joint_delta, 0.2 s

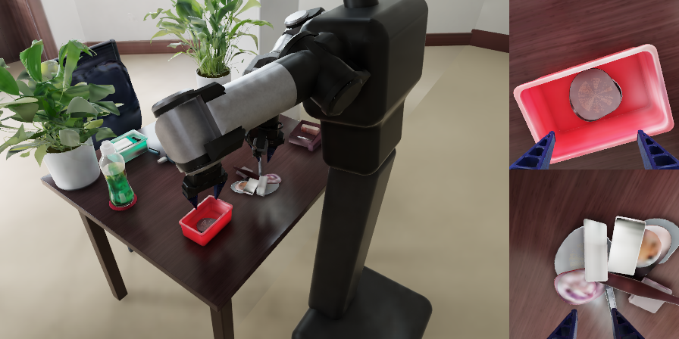R joints -82 -17 84 -100 -68 84 -102, 239 42 122, 0 0 -100, 90 43 -1, 28. L joints -32 83 -56 -126 56 60 44, 267 293 111, 17 -5 -98, -26 -96 0, 66. Camera -315 841 843, 47 -63 -62, -81 -59 0

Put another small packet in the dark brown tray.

R501501502502503500500499 L500500500500500500500501
